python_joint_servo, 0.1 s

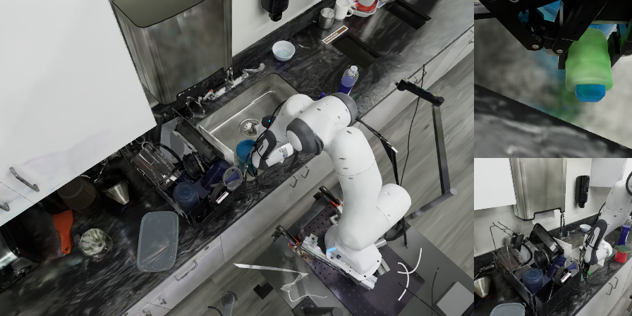R joints -4 45 -3 -127 6 173 -33, 507 -82 44, 1 -3 -100, 33 -94 3, 41. Camera 49 510 1491, 34 -31 -89, -67 -74 0
arm.servo_j([-0.077, 0.784, -0.052, -2.211, 0.098, 3.011, -0.570])
arm.gripper.move(0.041)

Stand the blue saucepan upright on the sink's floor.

arm.servo_j([-0.095, 0.804, -0.037, -2.194, 0.102, 3.024, -0.598])
arm.gripper.move(0.001)
